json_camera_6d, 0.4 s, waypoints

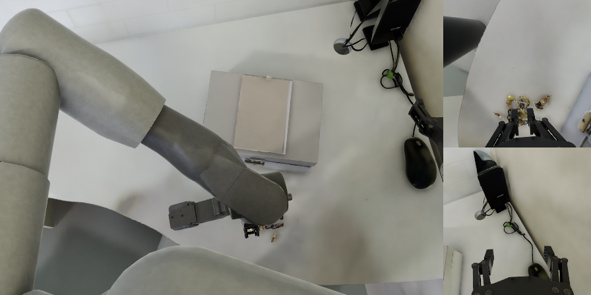R 368 -63 730, 16 -64 75, 98 21 -4, 72. L 45 131 840, -1 26 97, -16 -95 25, 13. Camera 917, 0 -25 -97
{"right": {"position": [0.368, -0.063, 0.730], "rotation": [0.131, -0.741, -0.659, 0.978, 0.207, -0.038], "gripper": 0.072}, "left": {"position": [0.045, 0.131, 0.840], "rotation": [-0.988, 0.148, -0.054, -0.156, -0.954, 0.255], "gripper": 0.013}}

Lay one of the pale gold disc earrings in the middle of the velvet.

{"right": {"position": [0.368, -0.063, 0.730], "rotation": [0.131, -0.741, -0.659, 0.978, 0.207, -0.038], "gripper": 0.072}, "left": {"position": [0.057, 0.043, 0.799], "rotation": [-0.760, 0.629, -0.161, -0.649, -0.737, 0.186], "gripper": 0.010}}
